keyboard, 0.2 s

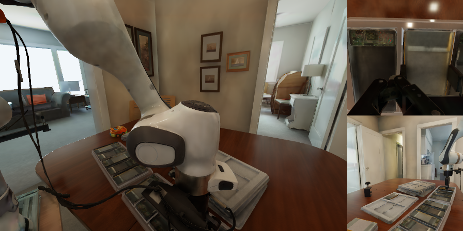R 37 400 265, -3 100 2, -73 -4 68, 61. Camera 438, 0 29 96, 100 2 0

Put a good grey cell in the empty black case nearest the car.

> w1 x17
